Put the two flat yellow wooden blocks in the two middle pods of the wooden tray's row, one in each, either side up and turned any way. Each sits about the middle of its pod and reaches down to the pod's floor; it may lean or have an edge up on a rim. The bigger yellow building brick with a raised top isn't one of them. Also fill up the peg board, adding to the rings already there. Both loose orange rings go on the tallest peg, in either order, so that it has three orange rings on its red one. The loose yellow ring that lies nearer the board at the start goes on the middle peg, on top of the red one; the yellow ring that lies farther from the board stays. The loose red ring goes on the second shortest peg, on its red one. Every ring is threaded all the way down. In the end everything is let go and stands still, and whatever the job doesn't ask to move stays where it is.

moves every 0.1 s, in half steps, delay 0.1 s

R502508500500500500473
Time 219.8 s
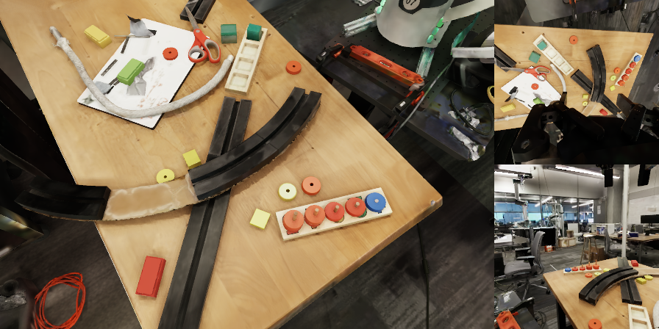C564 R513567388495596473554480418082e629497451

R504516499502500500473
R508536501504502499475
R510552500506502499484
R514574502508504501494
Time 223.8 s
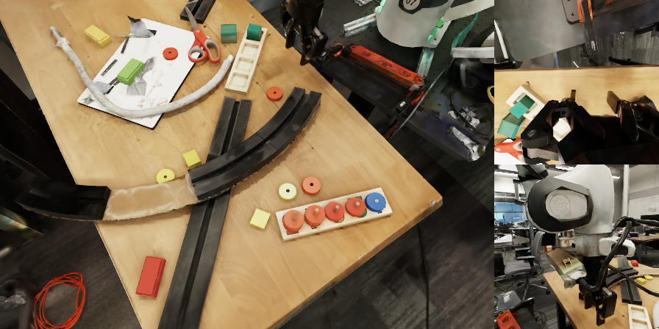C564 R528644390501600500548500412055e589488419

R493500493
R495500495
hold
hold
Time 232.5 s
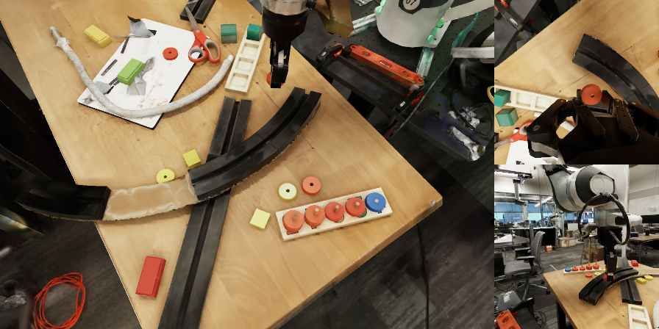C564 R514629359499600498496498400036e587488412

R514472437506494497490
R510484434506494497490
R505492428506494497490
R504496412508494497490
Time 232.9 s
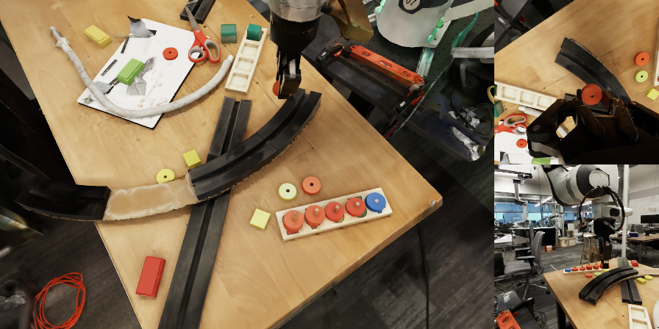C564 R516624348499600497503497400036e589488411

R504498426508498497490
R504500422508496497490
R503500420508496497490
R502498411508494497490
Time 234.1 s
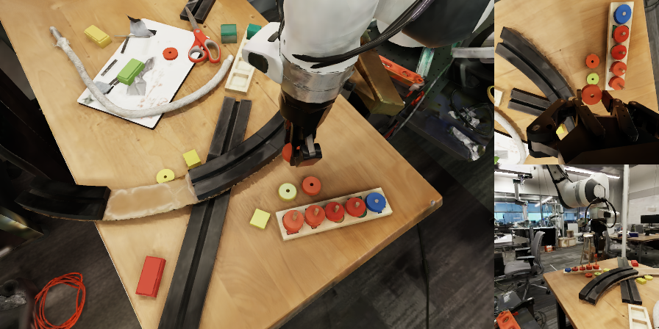C564 R519624313501600496515496401036e579495395

R498506411510494500490
R496510414511494502490
R494512428511494502490
R495520442511496502490
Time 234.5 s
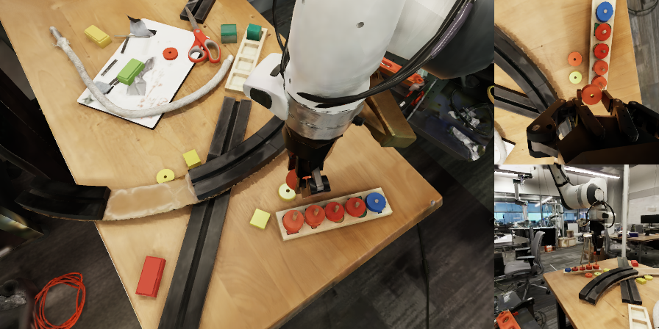C564 R520625300502600496519496402036e575498388

R493524455511496502490
R492524465509498503490
R492518475509500505490
R493516483509500505490
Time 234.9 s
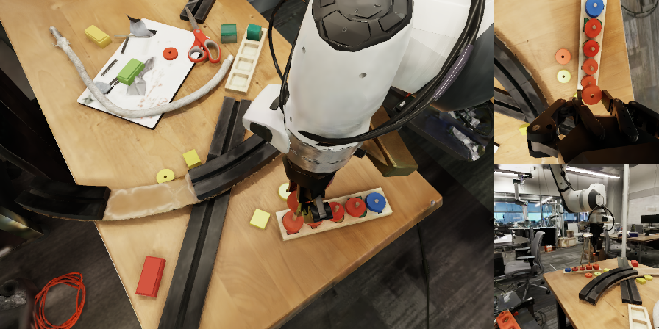C564 R520629293502600497522496403036e572502383

R492514489509500505490
R493514493509502505490
R493516495507502505490
R493512497507502505490
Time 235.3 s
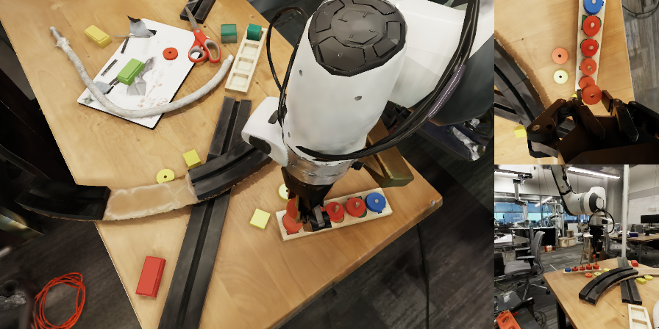C564 R520632292503600498523497403036e571504381

R493512497507502505490
R491512495505502505490
R491508495505502507490
R491504495505502507490
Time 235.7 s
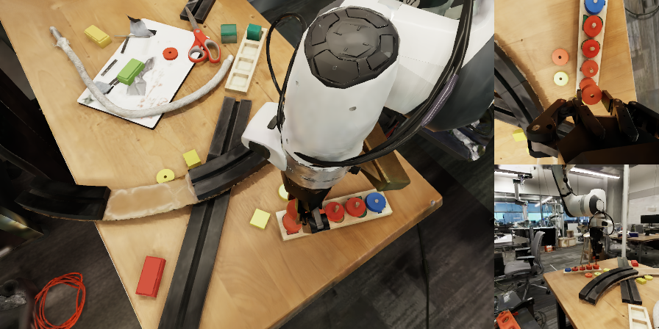C564 R520634292504600498523498403036e570505380

R491500493505502507490
R491498493503502508490
R491498493503502508490
R491498495503502508490
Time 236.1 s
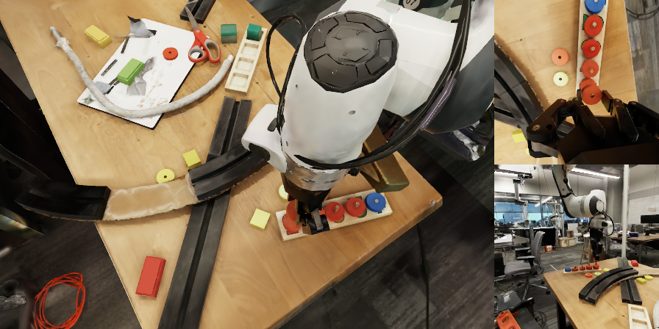C564 R520635292503600499523498403036e570506379

R493498495503502506490
R493500497
R494500501
R494500503
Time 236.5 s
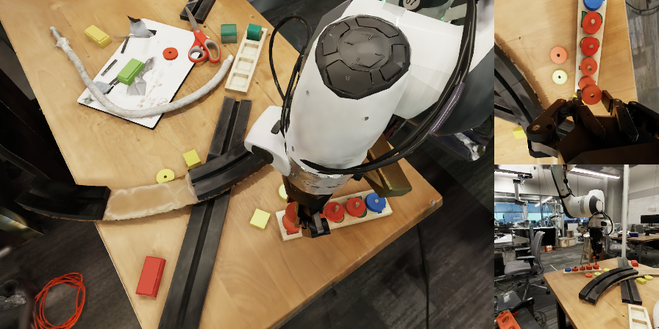C564 R519635291500600499522499403036e570506379

R497500505
hold
hold
hold
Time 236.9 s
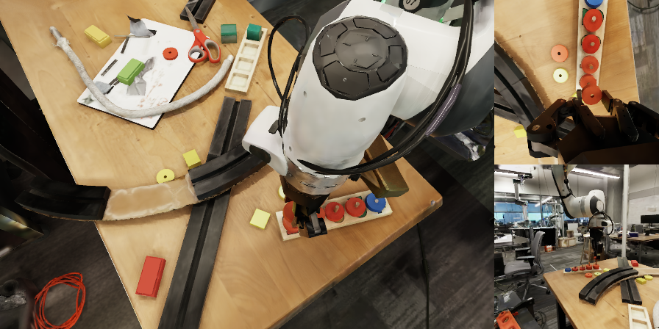C564 R519635292500600500522500402036e570506379

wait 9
R505504503
R509508503
R509508503
R507508503
R505506503
R503504504
R503504504
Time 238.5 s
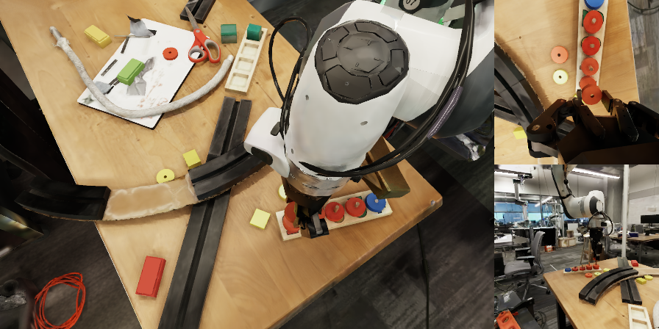C564 R519635292500600500522500403036e570506378

R503504504
R503504504
R503504504
hold
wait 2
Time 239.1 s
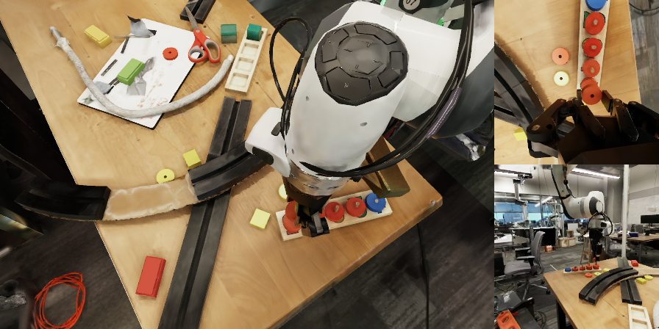C564 R520636292501600501522501403036e570506378

hold
hold
hold
hold
hold
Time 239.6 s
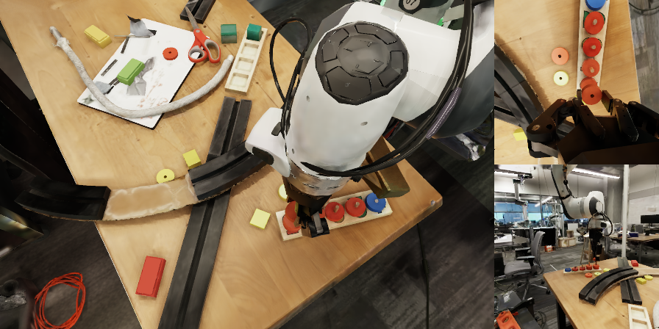C564 R520636292500600500522500403036e570506378

hold
R500504500
R500510500
R500510500
R498514500
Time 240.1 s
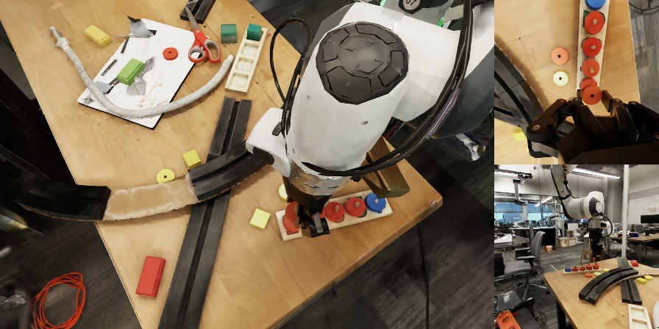C564 R520637292500600500523500403036e570506378

R498518498
R498518498
R497522496
R497524496
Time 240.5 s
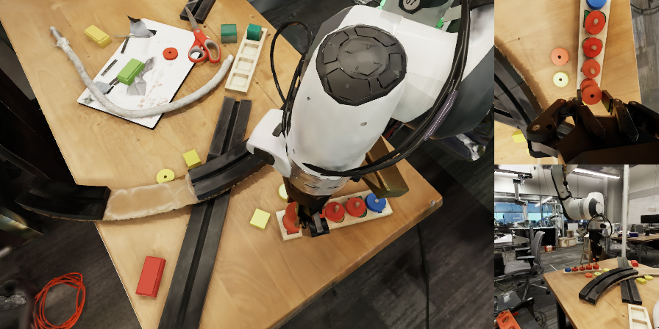C564 R520638292500600500523500403036e570507378

R495522497
R495524497
R495524497
R495522497
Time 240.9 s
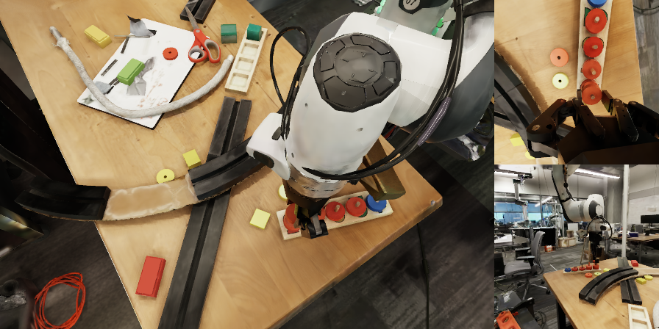C564 R520640292501600500522500403036e569508377

R495522497
R495524497
R495520497
R495516497
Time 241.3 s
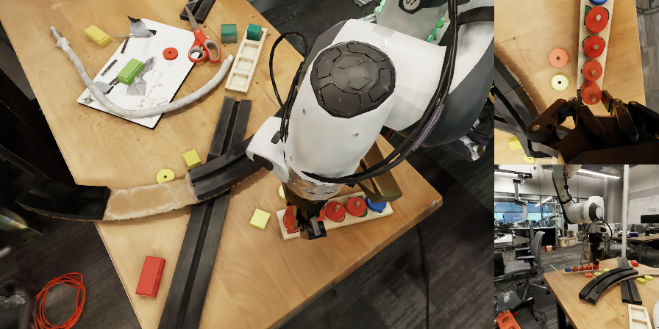C564 R520642292501600500522499403036e569508376

R495512497
R495508497
R495506495
R497504494
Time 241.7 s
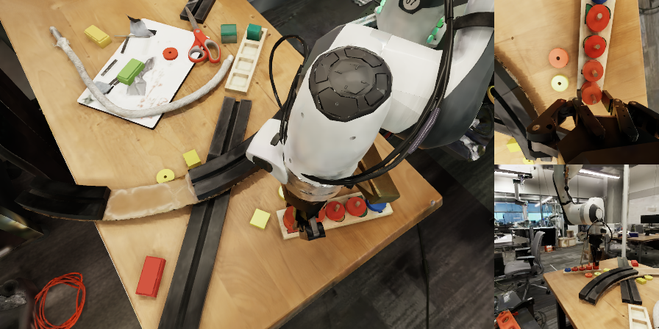C564 R520644293501600500522500403036e568509376

R497502494
R497500494
R497500494
R497500496
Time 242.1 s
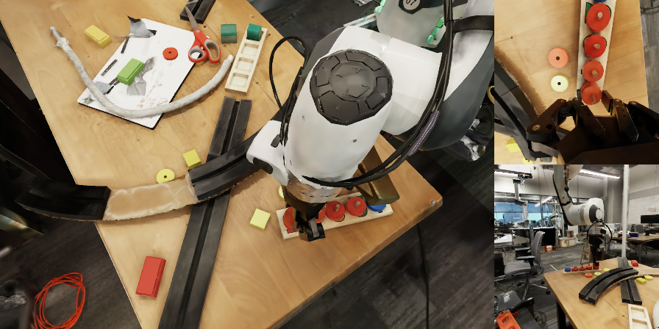C564 R520644292500600500522500403036e568509376

hold
hold
hold
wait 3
R500498502502500500518
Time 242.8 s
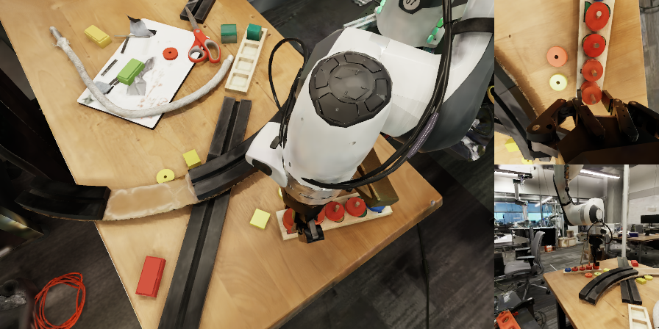C564 R519644292500600500522500403036e568510375

R500498502502500500518
R500490502502500500518
R502484502502500500512
R503466504
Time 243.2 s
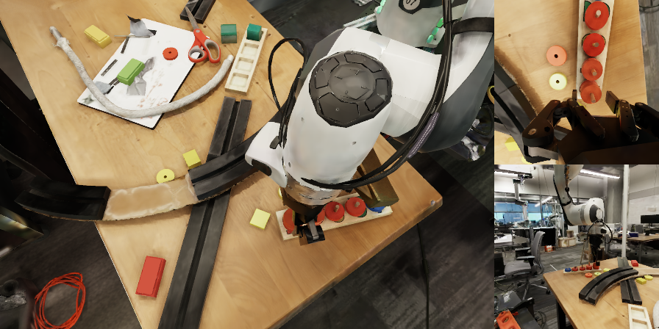C564 R519644291500600500522500403052e568510375

R503448506502504500500
R504432514502520498500
R505420519502534498500
R507422533502546498500
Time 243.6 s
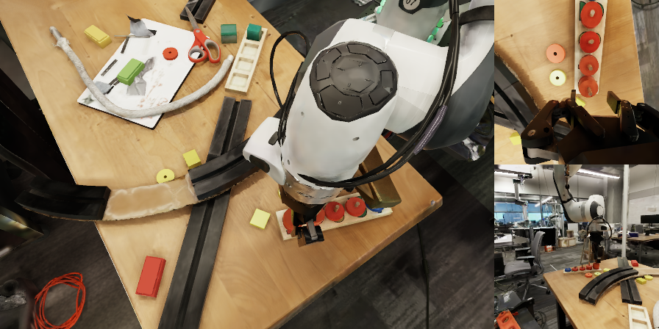C564 R518639291499600500518500402054e569508376

R511428545499550496500
R516448560499552496500
R520466574499554494500
R521490582499554494500
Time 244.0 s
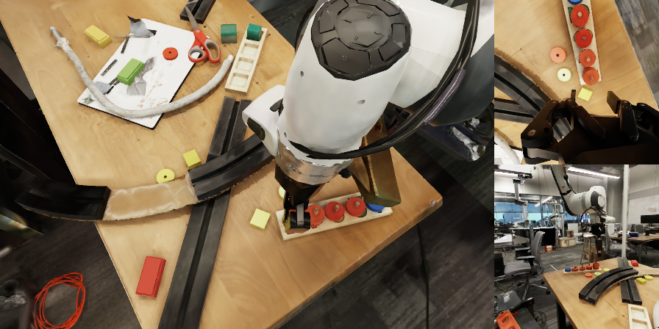C564 R515630294498600501493501400054e572504380

R523504581499554494500
R525524569497554494500
R525538555495556495500
R524530535493540497500
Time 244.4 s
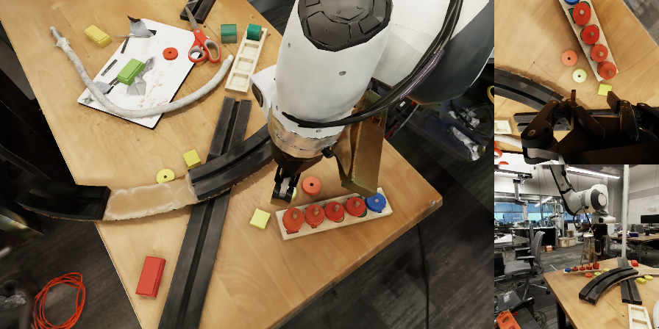C564 R515632304499600503467503406054e574501383

R522532523493536497500
R520532513491534497500
R517536507491534497500
R515530506493526497500
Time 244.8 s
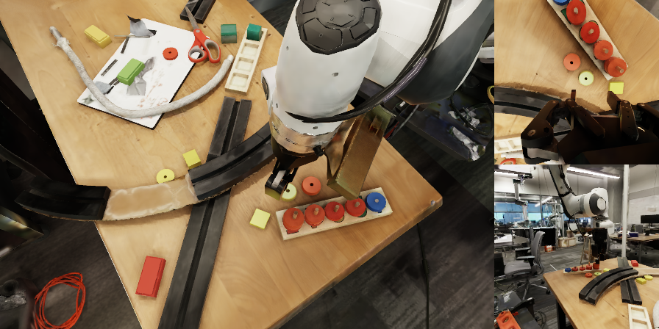C564 R516636308499600503450502414054e574502383

R513528504493518497500
R512524502493512497500
R512524500493510497500
R512524502494508499500
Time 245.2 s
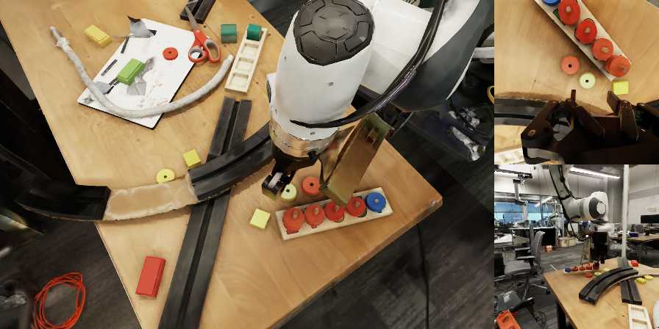C564 R516640308500600502443502418054e573503381

R512522502496506499500
R512520502495506497500
R512520502495504497500
R510514500493504497500
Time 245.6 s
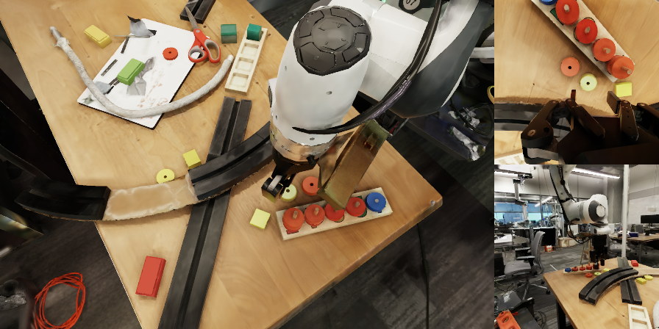C564 R516643308500600503441502419054e573504380

R510510500493504497500
R510506500493504497500
R510504500494502499500
R510504500494502499500
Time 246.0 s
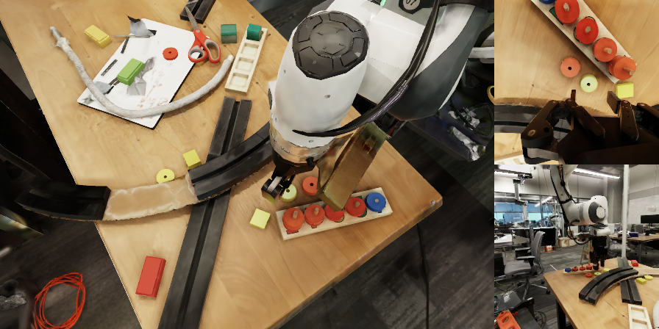C564 R516644308500600503441502419054e573504379

R510504500494502499500
R511504502
R509500505
R505498503
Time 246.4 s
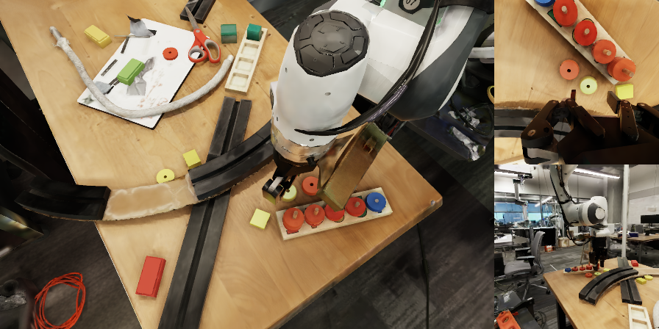C564 R517645308500600501440500420054e573504379

R503494504
R502492502
R500492502
R502492502
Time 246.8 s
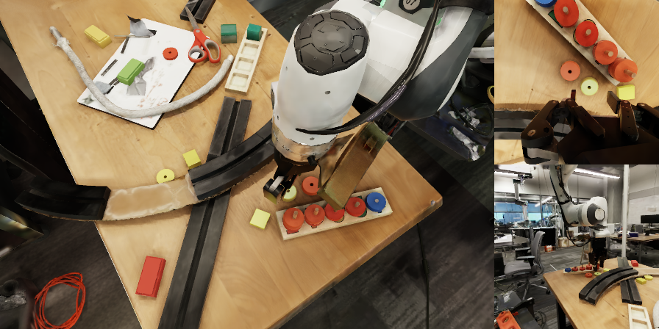C564 R517645308500600500440500420054e573504379

R502494502
R502498502
hold
hold
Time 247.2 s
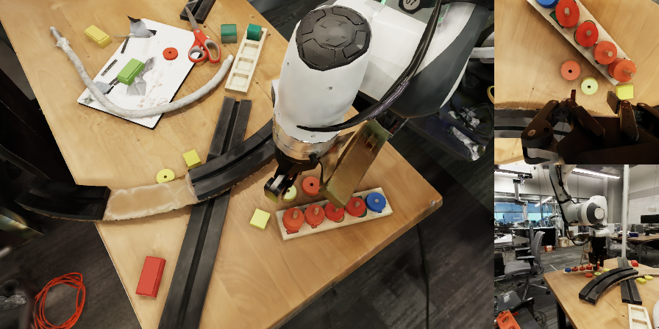C564 R518644308500600500440500420054e573504380

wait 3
R498506500
R498510500
R498516498
R498522498502502498500
R497526496
R495530495
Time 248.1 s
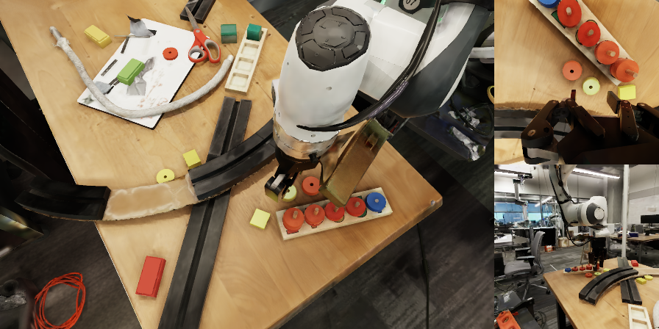C564 R518645309500600500440500420054e573504380

R493530493
R492532491
R490532489
R490534487
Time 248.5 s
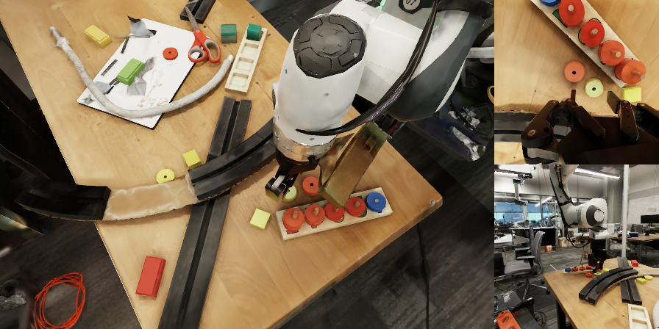C564 R519647310501600501440502420054e572505379

R490532487
R490530487
R490528485
R490524485
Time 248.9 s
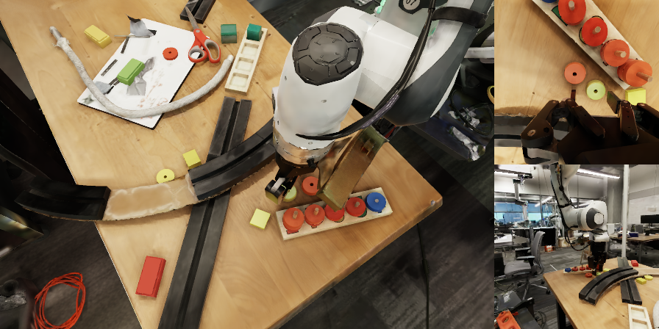C564 R519650310501600501440502420054e572506378

R490520485
R490516485
R489514483
R489514483498500502460
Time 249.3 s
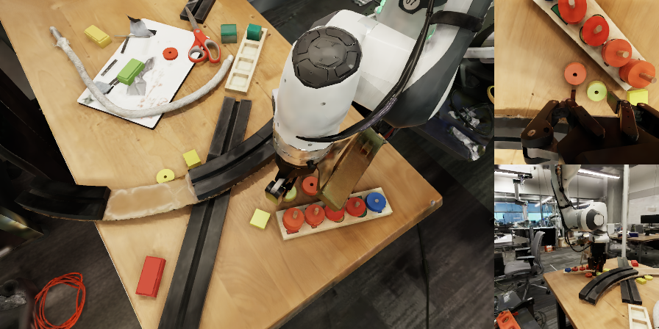C564 R519651310501600501440502420054e571507377

R490512485498500502460
R492510489498500500460
R495506493500500500460
R497504496500500500464
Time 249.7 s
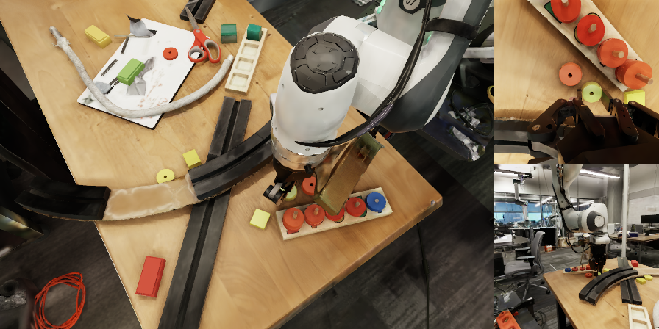C564 R518652308500600500440500420035e571508376

R500504500500500500464
R503504504500500500464
R503504504
R503504504
R503504504
R503504504
R503504504
R503504504
R503502504
R503504504
R503502504
R503502504
R503504504
R503502504
R503494504
R503486504
R503464504500498500490
R503442504500494500490
R505414503502478500490
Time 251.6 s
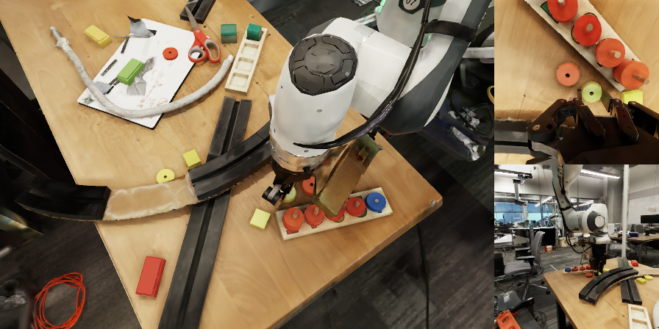C564 R517652308500600500440500420035e571508376

R509392503502464500490
R518380501502454500490
R528378500504448499490
R544390495504446499490
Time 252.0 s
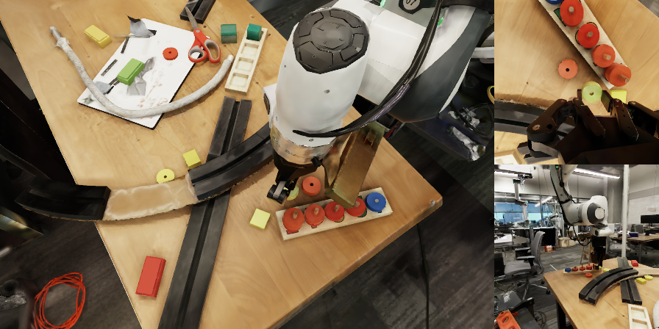C564 R517642305500600498454499411035e573504380

R556404493504444499490
R567430487504444501490
R573452486507444503490
R577478486507444503490
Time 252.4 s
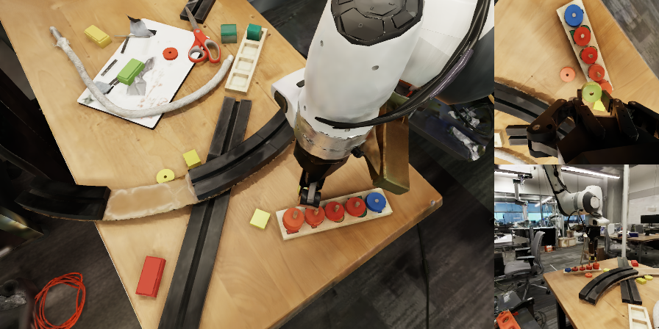C564 R525632300501600497480498402035e577500384

R573492488507446503490
R553494500507460503490
R533506505505466503490
R517516507505468503490
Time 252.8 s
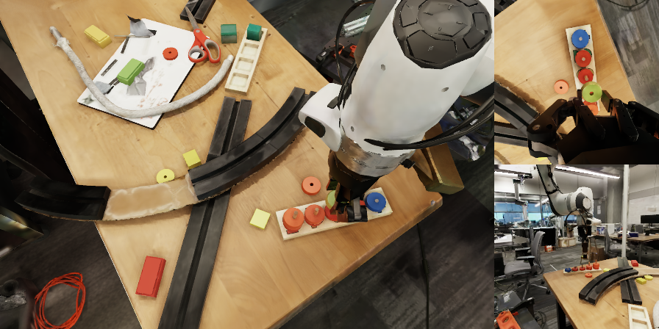C564 R536632295502600499504499400035e579500383

R511522508503470506490
R507518505501476506490
R503516506501482506490
R499510506501488506490
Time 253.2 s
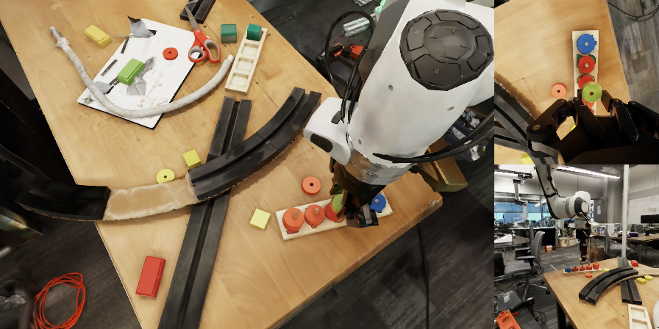C564 R539637295503600500516500401035e579501381

R497508507501490506490
R497506507501492504490
R497502507501492504490
R497502505499494504490
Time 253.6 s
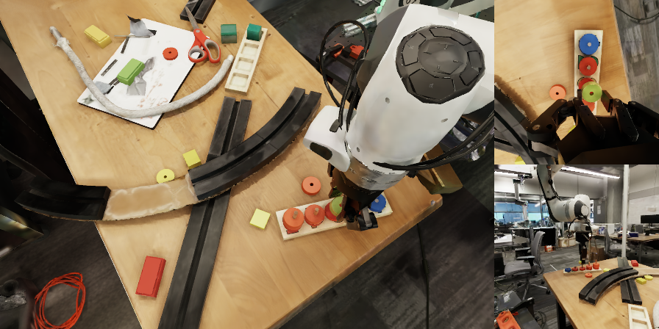C564 R539640295503600501520500402035e578502379

R495502505499496506490
R495498505499496506490
R495494507
R495496507
